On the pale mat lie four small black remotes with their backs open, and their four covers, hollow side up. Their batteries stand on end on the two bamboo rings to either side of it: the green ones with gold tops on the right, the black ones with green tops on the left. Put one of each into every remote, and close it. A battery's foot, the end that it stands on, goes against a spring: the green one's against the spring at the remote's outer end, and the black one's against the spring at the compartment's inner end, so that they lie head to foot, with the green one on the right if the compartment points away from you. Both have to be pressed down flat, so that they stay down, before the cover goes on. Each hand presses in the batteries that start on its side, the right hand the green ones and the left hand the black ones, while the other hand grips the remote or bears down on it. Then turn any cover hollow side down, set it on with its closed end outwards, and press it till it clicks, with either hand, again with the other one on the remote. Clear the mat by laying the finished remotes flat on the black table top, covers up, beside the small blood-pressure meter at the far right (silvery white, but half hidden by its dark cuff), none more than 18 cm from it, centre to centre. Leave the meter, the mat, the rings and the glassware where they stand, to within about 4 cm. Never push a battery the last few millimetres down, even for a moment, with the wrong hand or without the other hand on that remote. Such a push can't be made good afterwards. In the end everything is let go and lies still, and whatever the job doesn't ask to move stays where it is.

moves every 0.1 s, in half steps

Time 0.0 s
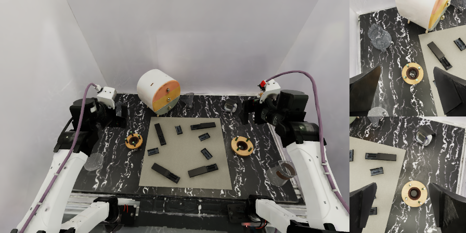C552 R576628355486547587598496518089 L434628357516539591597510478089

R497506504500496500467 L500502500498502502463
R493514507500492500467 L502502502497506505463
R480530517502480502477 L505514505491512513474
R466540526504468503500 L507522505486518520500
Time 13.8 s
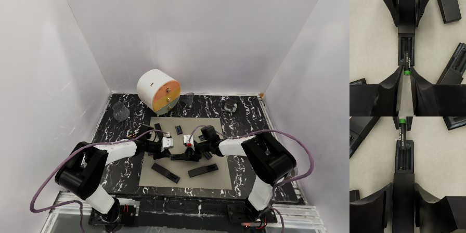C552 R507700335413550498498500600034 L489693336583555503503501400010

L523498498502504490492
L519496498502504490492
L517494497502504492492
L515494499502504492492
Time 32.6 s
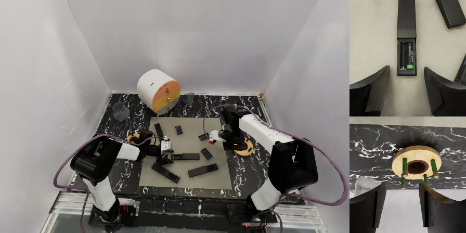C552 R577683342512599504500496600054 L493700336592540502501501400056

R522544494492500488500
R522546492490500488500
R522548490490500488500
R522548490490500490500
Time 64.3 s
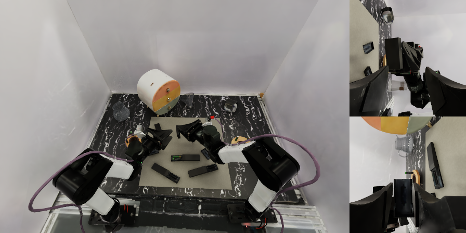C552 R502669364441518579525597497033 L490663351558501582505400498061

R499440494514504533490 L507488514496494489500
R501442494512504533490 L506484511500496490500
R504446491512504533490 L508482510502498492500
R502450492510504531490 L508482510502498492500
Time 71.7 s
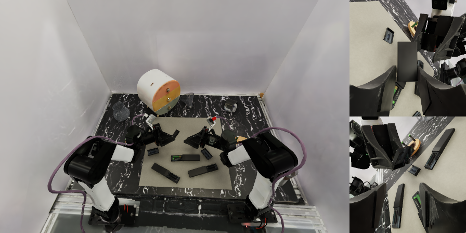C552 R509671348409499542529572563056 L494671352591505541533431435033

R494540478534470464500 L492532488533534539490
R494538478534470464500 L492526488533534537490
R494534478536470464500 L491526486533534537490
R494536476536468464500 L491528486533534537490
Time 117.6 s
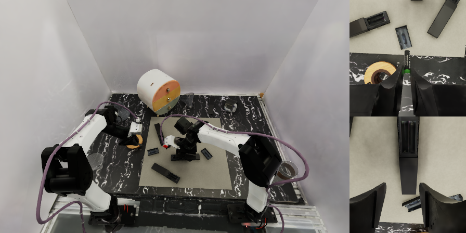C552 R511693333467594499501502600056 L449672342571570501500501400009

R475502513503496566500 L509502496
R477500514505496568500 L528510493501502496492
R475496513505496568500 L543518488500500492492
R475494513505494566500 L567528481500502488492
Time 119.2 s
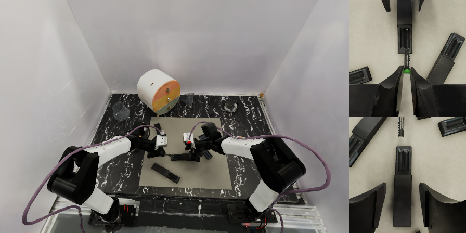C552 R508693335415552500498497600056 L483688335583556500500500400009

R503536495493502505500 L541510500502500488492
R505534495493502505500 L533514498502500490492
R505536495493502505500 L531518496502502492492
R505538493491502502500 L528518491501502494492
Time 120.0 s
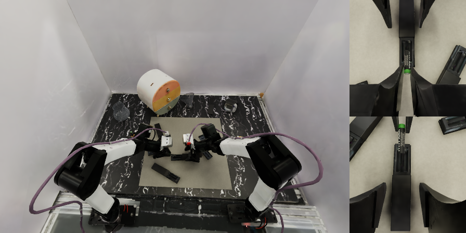C552 R507697336414551500498497600056 L490691336586552501501500400009

R506534491491502502500 L518520491
R506530491491502502500 L512516492
R506528491491502502500 L507510495
R508528489491502502500 L505508495
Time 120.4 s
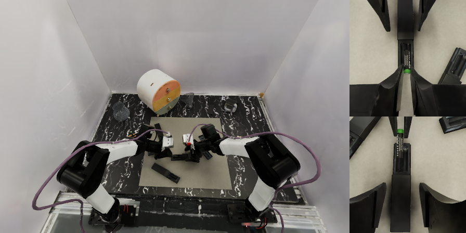C552 R507697336414551500498497600056 L492692336586551500500500400009

R508526489491502502500 L503510495
R508528489491502502500 L504510493
R506524491491502502500 L503508495
R503512496 L502504498
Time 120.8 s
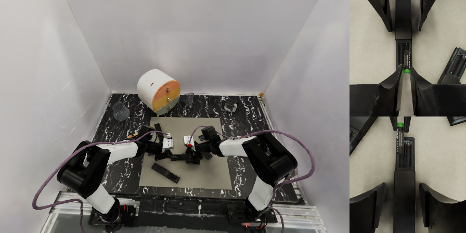C552 R509701335414552498499501600056 L492693334586551500500500400009

hold
R497494504
R498496502
hold
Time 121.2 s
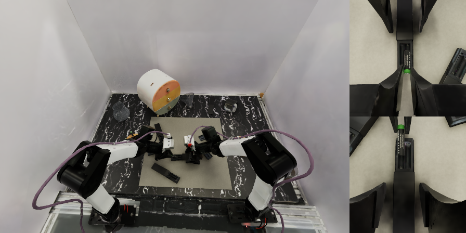C552 R508701335413550499499501600056 L492693335586551501501501400009

hold
hold
R500500500500500500462
R500500500500500500462
R500500500500500500473
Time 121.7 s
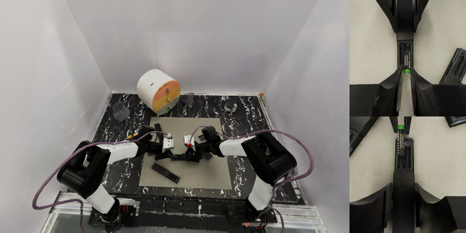C552 R508701335413550499499501600034 L492693335586551501501501400009

R500500498500500498485
R500500500500500498485
R500500500500500500485
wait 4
L498504500499498496492
L496506499500498492492
L502510500500498492492
L509506504502500490492
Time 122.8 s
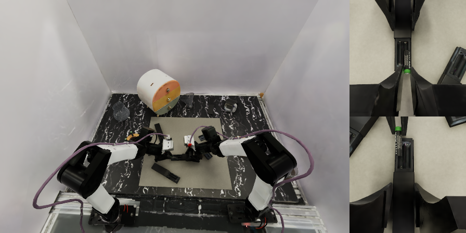C552 R508701335413550499499501600034 L492695334586551501501501400009

L514502503500502490492
L512504502500502492492
L516502503500502492492
L518500503502502492492
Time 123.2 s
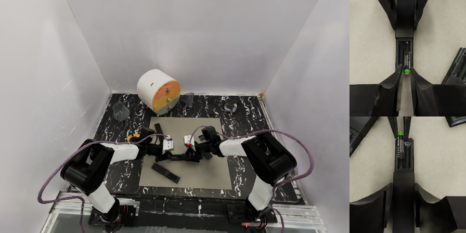C552 R508701335413550499499501600034 L493697335587549502502500400009

L518498502502504492492
L514498501501502494492
L510498502
L506498501
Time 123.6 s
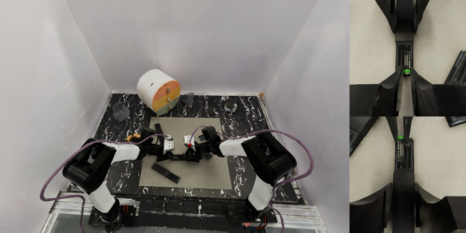C552 R508701335413550499499501600034 L494697335588548502502500400009

L506498501
L506498501
L504498501
L504498501
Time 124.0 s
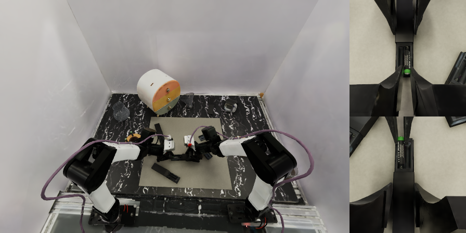C552 R508701335413550499499501600034 L494697335588547502502500400009

hold
hold
hold
hold
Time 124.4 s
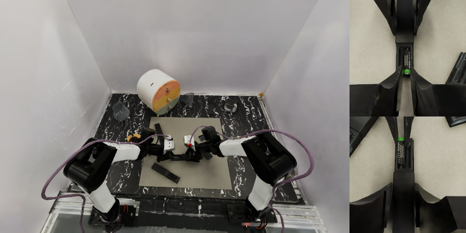C552 R508701335413550499499501600034 L495697335588547502502501400009

L500498500500500500514
L500498500500500500506
L500498500500502500505
hold
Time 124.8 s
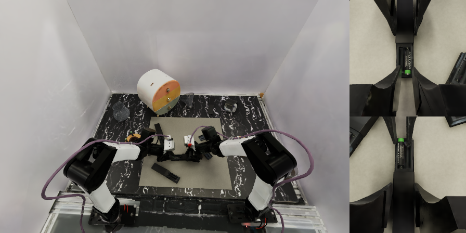C552 R508701335413550499499501600034 L495697335588547502502501400015

hold
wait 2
L500498500500500500493
L500498500500500500493
hold
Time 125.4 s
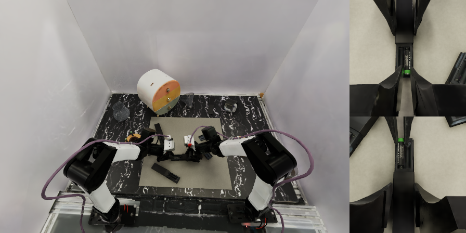C552 R508701335413550499499501600034 L495697335588547501501500400010

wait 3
L502502500
L504506499500500502500
L509510498
L511514498497500504500
L515518497
L515520497495498503500
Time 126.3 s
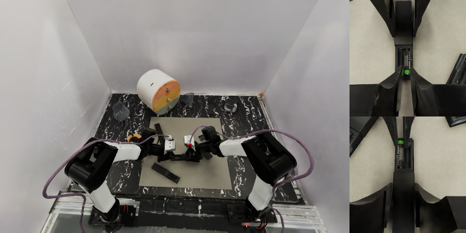C552 R508701335413550499499501600034 L496697335588547501500501400010

L513522496495498505500
L511522496495498505500
L511520496495498505500
L509518496495498505500
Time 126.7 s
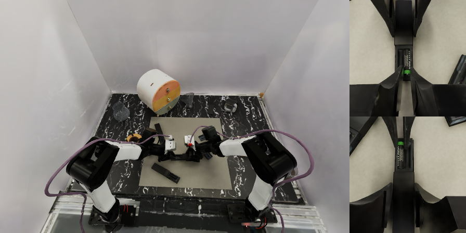C552 R508701335413550499499501600034 L496698335589547501501500400010

L509518494497498505500
L509518494497498505500
L509518494497498505500
L509518494
L509518494
L509518494
L509518494497500505507
L509518494497500505507
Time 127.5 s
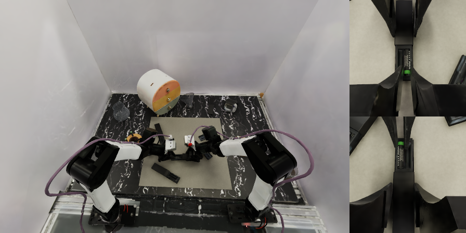C552 R509701335413550499499501600034 L497698335589547500501500400013

L509518494497500505506
L503518495495498505500
L498510500
L498506500
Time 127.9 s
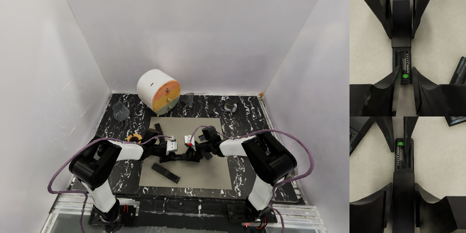C552 R508701335413550499499501600034 L498699334588547499500499400016

L498506500
L499490504504498501500
L503474507509498498500
L504462511513498494500
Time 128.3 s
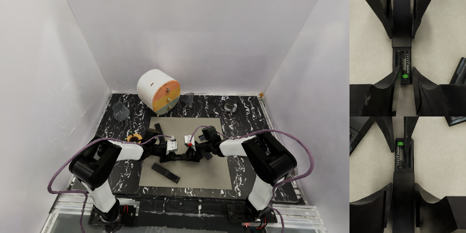C552 R509701335413550499499501600034 L498699334588548500501499400016

L504450513516498493500
L502454511514500493500
L502460511512500492500
L500470508509500494500
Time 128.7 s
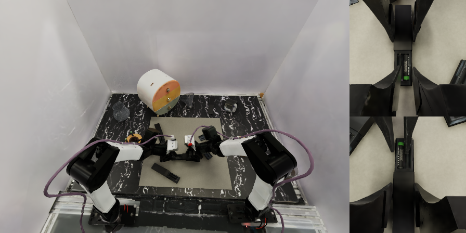C552 R508701335413550499499501600034 L498697335588547501501501400016

L498476508509500496500
L498474508509500496500
L498474508509500496500
L498474508509500496500
L498474508509500496500
L498476508509500496500
L499482506507500495500
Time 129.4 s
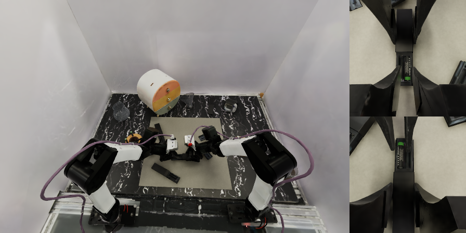C552 R508701335413550499499501600034 L499694335589546502501503400016

L497492504
hold
hold
hold
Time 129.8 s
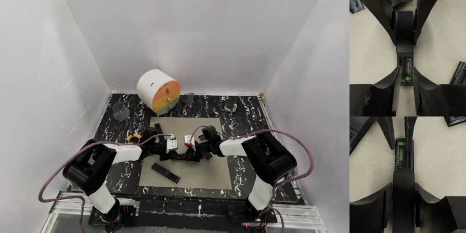C552 R508701335413550499499501600034 L499694335589546503501504400016

hold
hold
hold
hold
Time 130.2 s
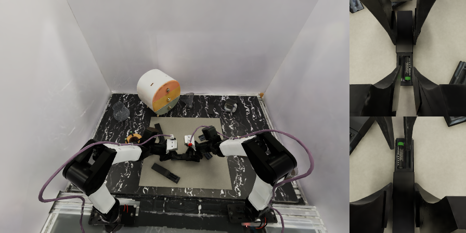C552 R508701335413550499499501600034 L499694335589546503501504400016

hold
hold
hold
hold
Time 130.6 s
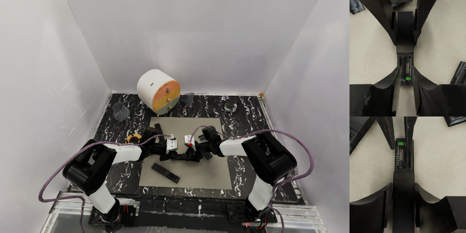C552 R508701335413550499499501600034 L499693335589545503501505400016

L500502498498500500490
L500502498498500502490
L498510498495500503494
L497520495493500503500
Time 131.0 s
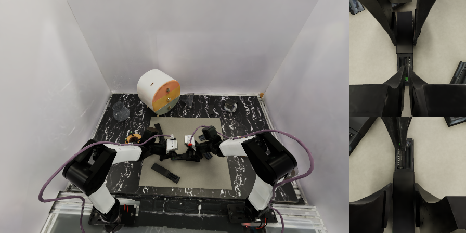C552 R508701335413550499499501600034 L499693335589545503501505400002

L495532493491500506500
L494542491488500508500
L494546491486500507500
L494544491486500507500
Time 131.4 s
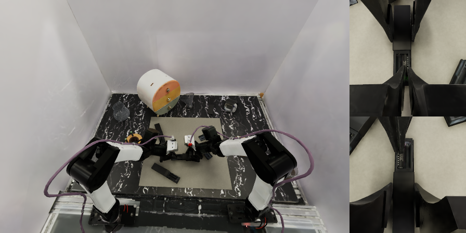C552 R508701335413550499499501600034 L498697334589546501500501400002

L495532493491500506500
L495528493491498506500
L493528495492498509500
L493528495492498509500
L493528495492496509500
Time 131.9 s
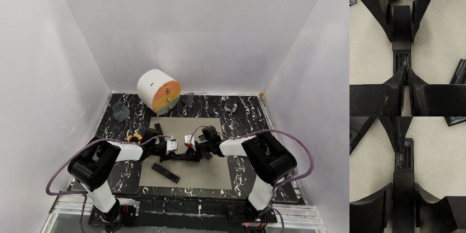C552 R509701335413550499499501600034 L498697334589545500499501400002

L493528495492498509500
L494512499496496507500
L495496503501496504500
L496478509505494503500
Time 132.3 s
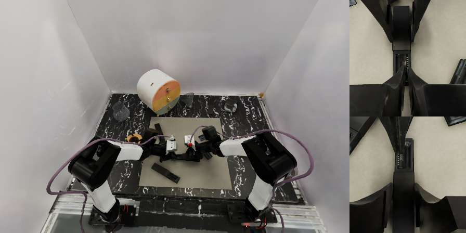C552 R509701335413550499499501600034 L498697334589545499499500400002

L495462515512494500500
L484456517511494498500
L478454518509496496500
L481464513507498495500
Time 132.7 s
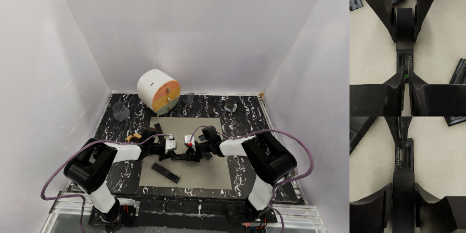C552 R509701335413550499499501600034 L497694336589545502501503400002

L478472508503498495500
L484474501501502494500
L484474499500504492500
L482472497500504492500
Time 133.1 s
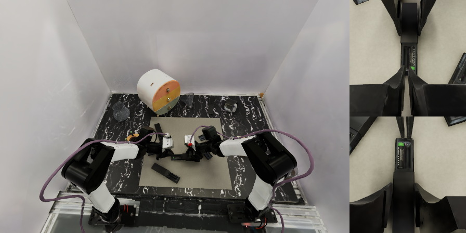C552 R509701335413550499499501600034 L493694337589544504503502400002

L489472496502504492500
L493478495499504494500
L493482493499506494500
L495484493499504494500
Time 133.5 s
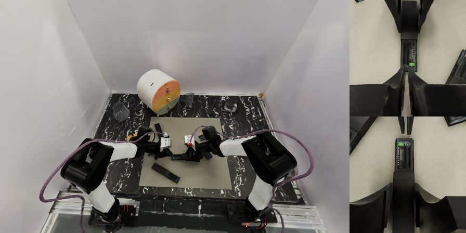C552 R509701335413550499499501600034 L492694337590544503502501400002

L497482495499504496500
L501482494
L501482494
L503482496501504494500
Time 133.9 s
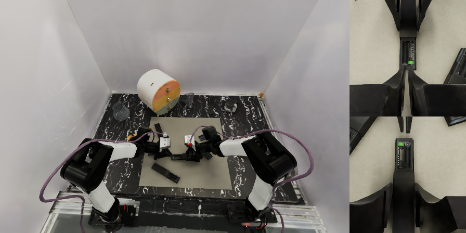C552 R509701335413550499499501600034 L491695337590544502502500400002

L503480496503504495500
L502480500503502495500
L502482500
L502486502
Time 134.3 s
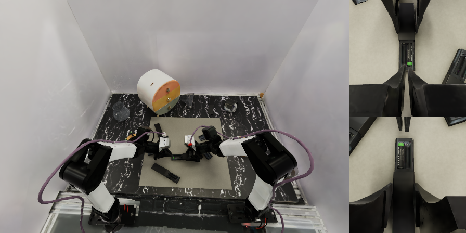C552 R509701335413550499499501600034 L491693336591542501501501400002

L502492502
hold
hold
hold
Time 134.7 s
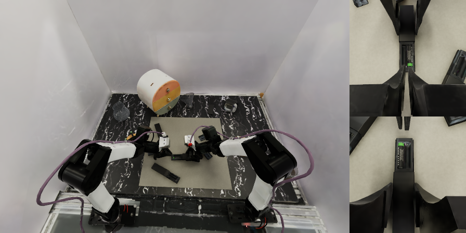C552 R509701335413550499499501600034 L491692336591541501500501400002

R500484498500500500527
R500468498500500500527
R500468498500500500524 L500502500500500500540
R500470502 L500502500500500500540
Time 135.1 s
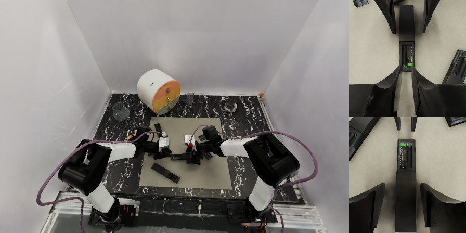C552 R509699334414550499499501600060 L491692336591541501500501400027

R499480506 L502502500500500500540
R497486505 L504504499500500500516
R496486507 L506504499500500500511
R495486507 L506504499
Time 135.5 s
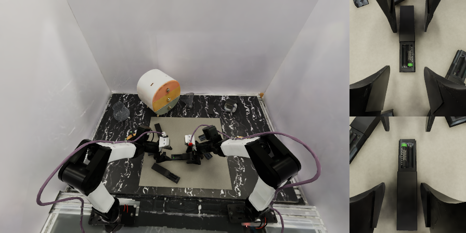C552 R509698334414551498499502600060 L492692336591541501501501400056

R496486509 L506506499500500498500
R496488507 L506510499
R501484504 L506516499
R504482501 L507522495
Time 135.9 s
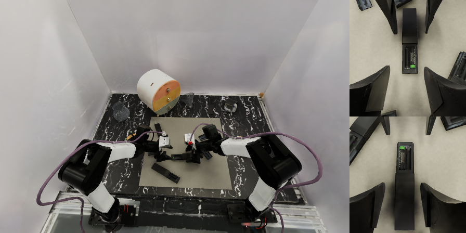C552 R509697335414550499499501600060 L492691338592540502501504400056

R516472501501500496500 L505534493
R526464503502498492500 L506540491
R549462510502500482500 L506546489
R568468516502500472500 L508544489
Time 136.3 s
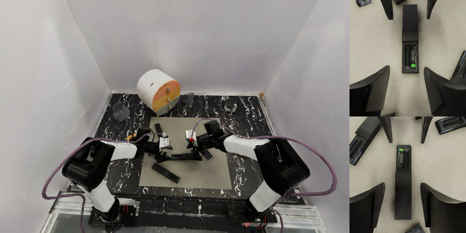C552 R511689337415552500500500600060 L492695338592540503502503400056

R589486516500500459500 L510540492
R603502514496498448500 L510536492
R589518501495498454500 L508528491
R594524498494498450494 L506526491
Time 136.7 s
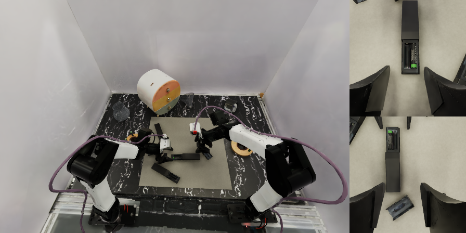C552 R522683342424565502501498600059 L493697338592539502501503400056

R601530495492496447494 L506524491
R588526499493496452500 L506524489
R594520508494498450500 L504522489
R600526508492498447500 L504522489
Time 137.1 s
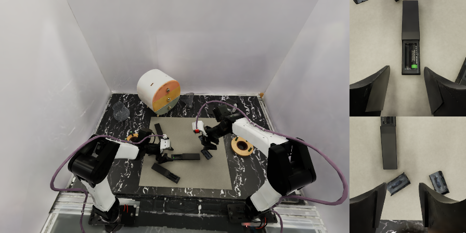C552 R532682344438578503501497600055 L493698338592539503501503400056

R591528504491498451500 L504520489
R598524507492498449500 L504520489
R603522506490498447500 L502520488
R591522506491496453500 L499514494
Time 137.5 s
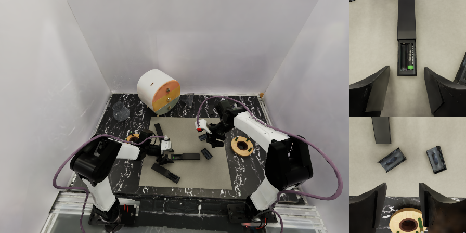C552 R543681348454589504501497600055 L494700336592540501500501400056

R598520509492496449500 L498506502
R604518508490496447500 L499502504
R591518506491496451500 L499500504
R598514509492498449500
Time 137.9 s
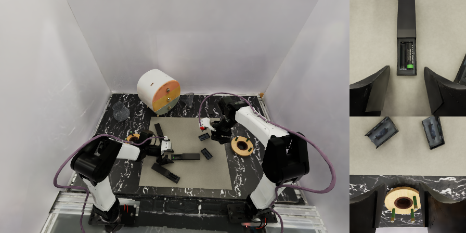C552 R554680351472596504501496600055 L494700336592540501501501400056

R604514508490498445500
R592512508489498453500
R600512512490498449500
R606510511490496447500
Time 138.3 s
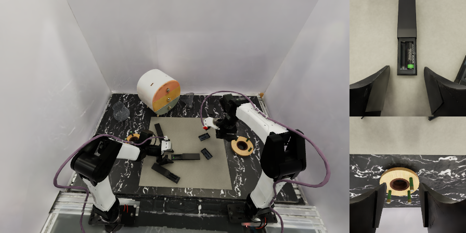C552 R563679354487599505502496600055 L494700336591540502501501400056

R591510506489496453500
R586514507489496455500
R582518506490496457500
R570530506489496463500
